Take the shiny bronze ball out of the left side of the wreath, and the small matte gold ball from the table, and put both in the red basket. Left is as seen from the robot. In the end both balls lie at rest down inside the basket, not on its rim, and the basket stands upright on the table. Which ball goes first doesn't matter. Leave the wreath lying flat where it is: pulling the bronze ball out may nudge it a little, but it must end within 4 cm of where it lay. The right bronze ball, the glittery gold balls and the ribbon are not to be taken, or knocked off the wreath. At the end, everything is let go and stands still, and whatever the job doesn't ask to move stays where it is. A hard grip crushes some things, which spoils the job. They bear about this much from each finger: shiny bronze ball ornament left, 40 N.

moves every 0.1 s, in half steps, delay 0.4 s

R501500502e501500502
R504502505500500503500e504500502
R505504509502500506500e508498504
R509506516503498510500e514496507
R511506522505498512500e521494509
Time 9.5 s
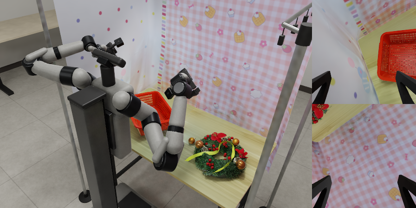C534 R545662523548563561456457579089e509689430 L446661605551560562545543422089e353637534

R513506528503498513500e525492511
R514506532504498515500e529490512
R514510538504496517500e531490515
R516512541504496520500e534488516
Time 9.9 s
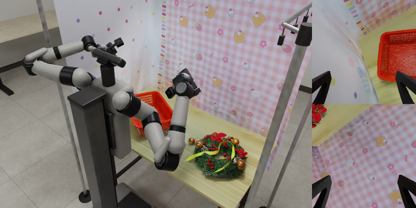C534 R545663525545564562457454578089e510689430 L446661605551560562545543422089e353637534

R517512545504498520500e537484519
R516514547502500521500e537482519
R516518550501500523500e538480520
R514522551500500521500e538478523
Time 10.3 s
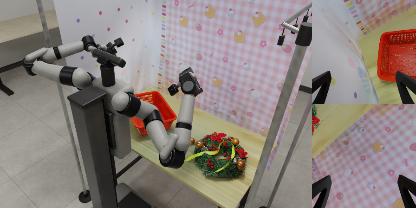C534 R548666532534568565462447576089e516687433 L446661605551560562545543422089e353637534

R514526551498502523500e538476523
R513530552497502524500e538474523
R511534551494504524500e536470524
R510536546492506522500e533468524
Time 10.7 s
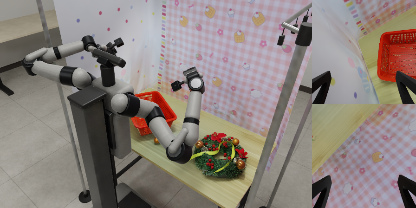C534 R551670541523572566470441575089e523684436 L446661605551560562545543422089e353637534

R512540542491508521500e532466523
R511548538490510519500e529464522
R511550532486510517500e525460521
R512554524484512516500e525458521
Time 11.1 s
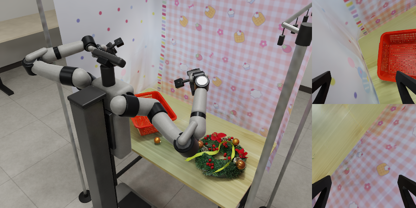C534 R553678551509577563483439577089e530680441 L446661605551560562545543422089e353637534

R513554515486514514500e520458517
R515556508485518513500e516458516
R516564497479520512500e514458517
R515560490479518510500e512456514
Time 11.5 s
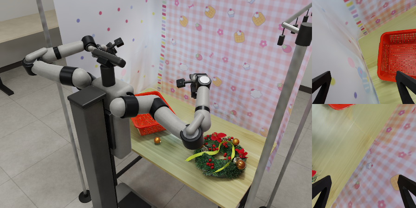C534 R554689559499583556498444583089e536673446 L446661605551560562545543422089e353637534

R517554483481518505500e507456512
R519554473481522503500e504456507
R520554465481522503500e500458506
R518554456480520504500e498460504
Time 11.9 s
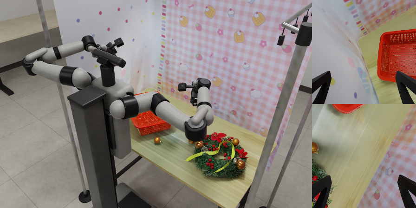C534 R556705560494590543516458589089e539664449 L446661605551560562545543422089e353637534

R517550449480522501500e497462503
R523540447482522497500e493460501
R516540442480520498500e492464499
R511540438482520500500e490470498
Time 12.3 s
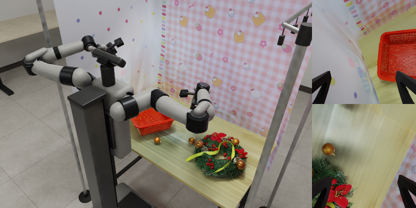C534 R558718554494595531531473591089e540656451 L446661605551560562545543422089e353637534

R512534440483520499500e489470496
R513524442486518496500e489472496
R515518446488516495500e488474495
R511516448488514495500e489480496
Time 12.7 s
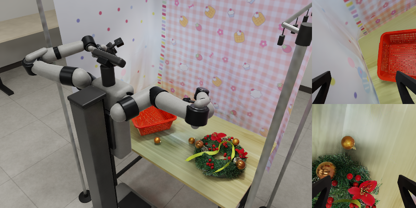C534 R560728542496598518545486588089e539649451 L446661605551560562545543422089e353637534

R518510456489512493500e492482496
R512508461490512495500e492484496
R507510465493510498500e493488498
R504508473494506500500e495490497
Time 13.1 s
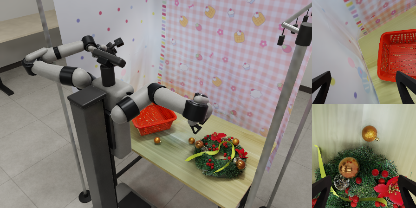C534 R560735530497600507555496583089e537644450 L446661605551560562545543422089e353637534

R507502486e496494498
R506500492e499496498
R506500495
R506500498
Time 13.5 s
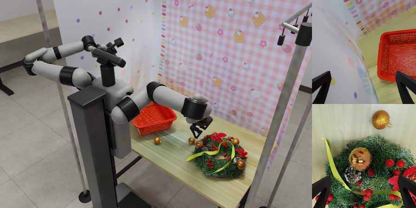C534 R561737523499600502561499579089e536641449 L446661605551560562545543422089e353637534

R506500498
R506500498
R505500496
R503500497
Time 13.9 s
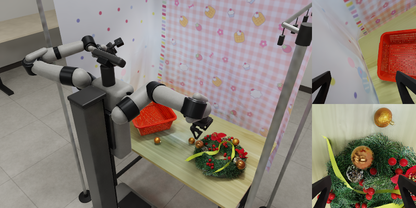C534 R561737522499600501561500579089e535641449 L446661605551560562545543422089e353637534

hold
hold
hold
hold
R499530498500500500495
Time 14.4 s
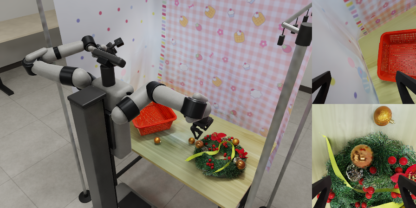C534 R562737522500600501561500579089e535641449 L446661605551560562545543422089e353637534

R496558495500502500495
R489580493500502503492
R485582497500500503492
R490554501500500503492
R488538502501500504492
R495532504501500502492
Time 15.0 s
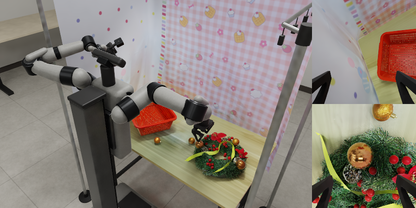C534 R563744521502600500562499578083e536645449 L446661605551560562545543422089e353637534

R498520504501500502492
R493510504501500502492
R495500504500498500492
R498500504500498500492
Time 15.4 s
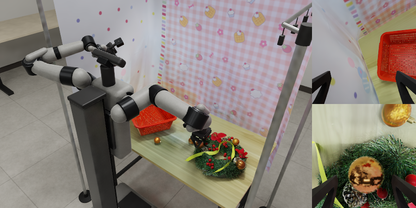C534 R562754520501600500563500578070e538653450 L446661605551560562545543422089e353637534

R497500503501500502492
R495500504501500502492
R495500504501500502492
R497500503501500502492
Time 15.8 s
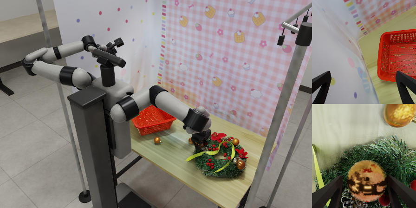C534 R562757520501600500563500578058e538655450 L446661605551560562545543422089e353637534

R497500503501500502492
R497500503500500500495
R498500501500500500495
R495478504500500500506
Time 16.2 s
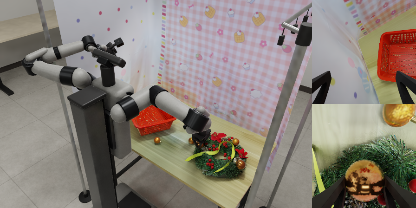C534 R562756520501600500562499578047e538655450 L446661605551560562545543422089e353637534

R495458507
R481436518
R478428524
R463432539501500502500
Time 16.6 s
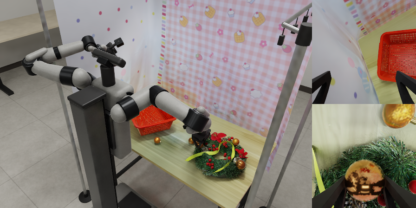C534 R562756520501600500563500578047e538655450 L446661605551560562545543422089e353637534

R456442547
R464464538
R474482528501500502500e500502513
R489490515e498492513
